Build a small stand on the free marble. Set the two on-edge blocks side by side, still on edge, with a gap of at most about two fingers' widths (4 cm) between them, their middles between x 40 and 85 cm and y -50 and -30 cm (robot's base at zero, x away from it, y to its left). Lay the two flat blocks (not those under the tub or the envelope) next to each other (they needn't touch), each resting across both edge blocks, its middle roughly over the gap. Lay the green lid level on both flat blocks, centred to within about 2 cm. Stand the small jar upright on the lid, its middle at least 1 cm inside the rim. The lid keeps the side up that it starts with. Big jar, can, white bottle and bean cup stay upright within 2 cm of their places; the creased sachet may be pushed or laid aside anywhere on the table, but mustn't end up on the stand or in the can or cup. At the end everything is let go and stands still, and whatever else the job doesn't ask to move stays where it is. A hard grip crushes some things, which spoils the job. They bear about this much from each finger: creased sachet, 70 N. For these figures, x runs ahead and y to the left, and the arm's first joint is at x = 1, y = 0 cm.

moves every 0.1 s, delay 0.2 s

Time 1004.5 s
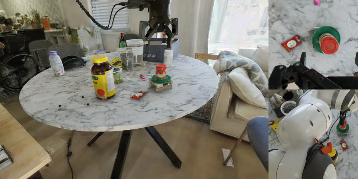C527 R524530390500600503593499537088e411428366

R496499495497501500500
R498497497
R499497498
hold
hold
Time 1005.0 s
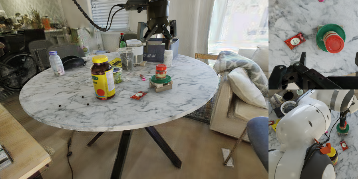C527 R522531388499600500593501538088e410427366

hold
hold
R501501501
R502501501
R502501501
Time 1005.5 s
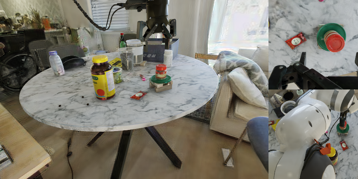C527 R522530388499600499593501536088e410427366

R502501500
R502501500
R502501500
R502501500
R502501500
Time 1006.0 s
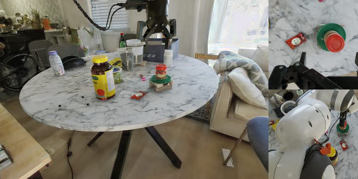C527 R522530388499600499593501536088e410427366

R502501501
R502501500
R502501501
R502501501
R502501500
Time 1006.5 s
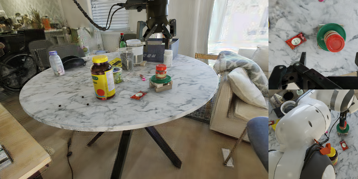C527 R522530388499600499593501536088e410427366

R502501500
R502501500
R502501500
done
